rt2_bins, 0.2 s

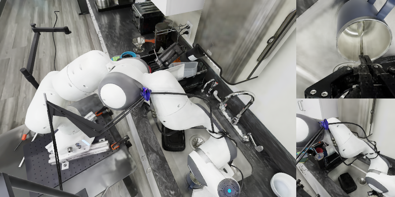R 446 -469 -22, 25 27 -93, -69 72 2, 4. Camera 120 -489 841, 32 51 -80, 85 -53 0

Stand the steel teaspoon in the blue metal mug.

0 128 128 126 128 128 128 255
